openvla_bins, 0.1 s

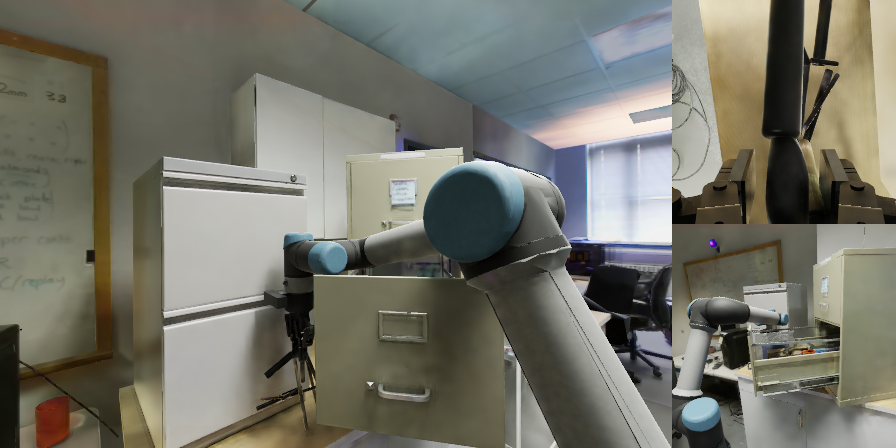R -93 326 760, 1 100 -1, -55 1 84, 30. Camera 529, -2 -100 1

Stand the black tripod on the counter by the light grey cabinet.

128 128 128 128 128 128 15
